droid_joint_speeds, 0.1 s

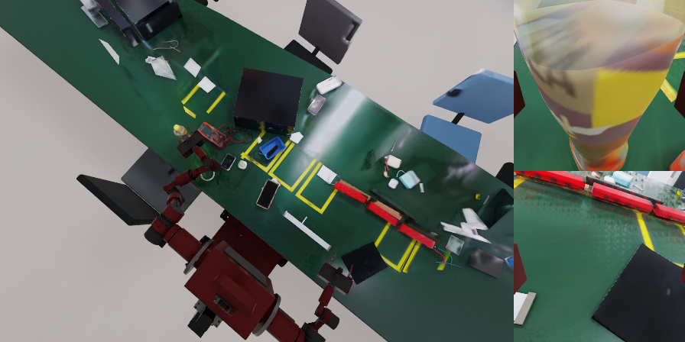R joints 79 -64 -75 -136 21 58 -6, 389 -430 132, 93 -2 -36, 9 -96 28, 92. L joints -92 -65 109 -118 49 114 -77, 395 746 136, 16 92 -35, 98 -18 -1, 92. Camera 288 94 1472, 15 12 -98, 62 -79 0

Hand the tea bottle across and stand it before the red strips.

[0.00, 0.00, 0.00, 0.00, 0.00, 0.00, 0.00, 0.01, 0.00, 0.02, -0.03, 0.02, -0.03, -0.03, -0.01, 0.00]
